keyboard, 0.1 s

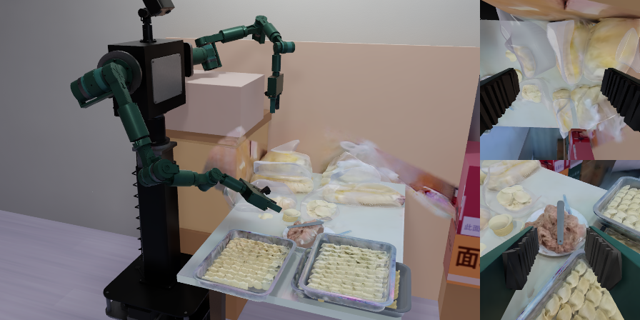R 141 777 1589, 78 57 27, 32 0 -95, 44. L 174 514 2163, -1 100 -1, 31 1 95, 80. Camera 967, 0 34 94, 100 0 0

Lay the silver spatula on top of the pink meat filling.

esc
